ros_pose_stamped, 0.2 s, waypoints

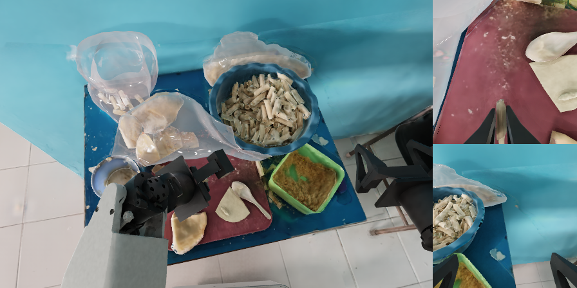R 444 -242 182, 94 3 -35, 3 -100 0, 89. L 434 76 44, 34 -41 -85, -88 -45 -13, 11. Camera 287 66 581, 40 -4 -91, -4 -100 3
right_pose: {position: {x: 0.4435, y: -0.2424, z: 0.1821}, orientation: {x: -0.823, y: -0.014, z: -0.568, w: 0.007}}
right_gripper: {position: 0.0894}
left_pose: {position: {x: 0.4341, y: 0.0757, z: 0.0442}, orientation: {x: 0.811, y: -0.516, z: 0.262, w: 0.084}}
left_gripper: {position: 0.0106}

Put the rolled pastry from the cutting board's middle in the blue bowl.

right_pose: {position: {x: 0.4436, y: -0.2453, z: 0.1821}, orientation: {x: -0.823, y: -0.014, z: -0.568, w: 0.007}}
right_gripper: {position: 0.0893}
left_pose: {position: {x: 0.4299, y: 0.0825, z: 0.0608}, orientation: {x: 0.812, y: -0.516, z: 0.258, w: 0.083}}
left_gripper: {position: 0.0095}
